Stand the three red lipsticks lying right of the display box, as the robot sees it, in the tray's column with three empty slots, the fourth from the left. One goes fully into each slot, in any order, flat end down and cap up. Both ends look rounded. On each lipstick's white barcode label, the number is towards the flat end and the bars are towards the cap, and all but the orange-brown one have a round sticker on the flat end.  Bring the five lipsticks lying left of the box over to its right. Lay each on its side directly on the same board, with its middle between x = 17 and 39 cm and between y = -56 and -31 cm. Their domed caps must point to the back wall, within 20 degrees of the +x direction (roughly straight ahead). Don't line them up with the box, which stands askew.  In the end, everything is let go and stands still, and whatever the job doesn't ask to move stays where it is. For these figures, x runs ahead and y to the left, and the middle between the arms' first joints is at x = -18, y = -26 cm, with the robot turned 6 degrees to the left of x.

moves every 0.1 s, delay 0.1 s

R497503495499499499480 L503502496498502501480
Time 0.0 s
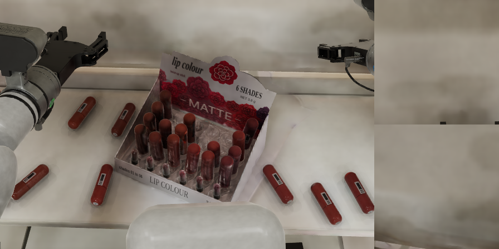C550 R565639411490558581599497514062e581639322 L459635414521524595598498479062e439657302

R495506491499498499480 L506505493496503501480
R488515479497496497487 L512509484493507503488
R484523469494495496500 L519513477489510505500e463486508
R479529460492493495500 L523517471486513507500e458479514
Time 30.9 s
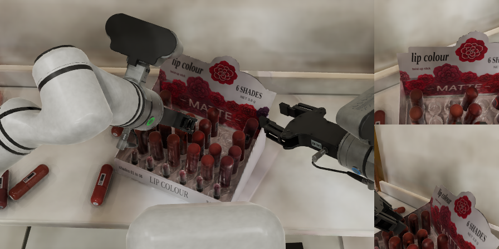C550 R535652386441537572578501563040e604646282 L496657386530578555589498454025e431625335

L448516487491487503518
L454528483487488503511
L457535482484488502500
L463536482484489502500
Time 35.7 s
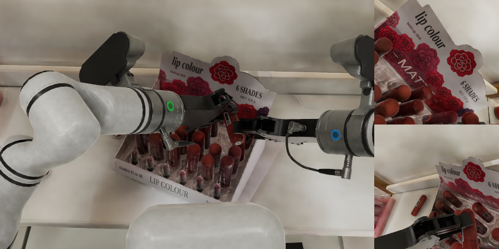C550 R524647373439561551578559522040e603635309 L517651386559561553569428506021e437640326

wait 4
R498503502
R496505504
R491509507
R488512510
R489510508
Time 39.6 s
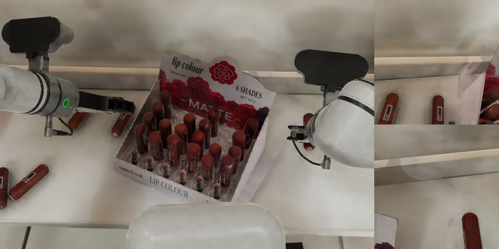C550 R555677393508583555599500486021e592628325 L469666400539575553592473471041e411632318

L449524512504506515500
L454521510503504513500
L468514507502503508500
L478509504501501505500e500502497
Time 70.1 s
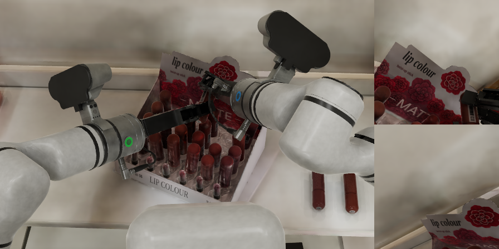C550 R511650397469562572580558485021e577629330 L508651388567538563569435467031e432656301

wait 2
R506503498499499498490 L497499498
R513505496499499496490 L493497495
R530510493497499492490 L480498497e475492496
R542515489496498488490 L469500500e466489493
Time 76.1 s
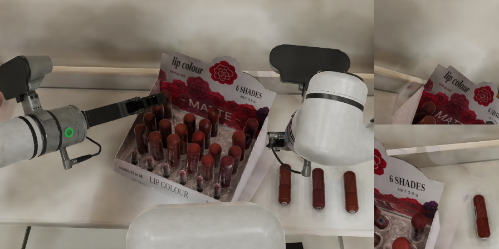C550 R544666380508585551599499486041e585616333 L487652393567539563569436466041e416650297

done
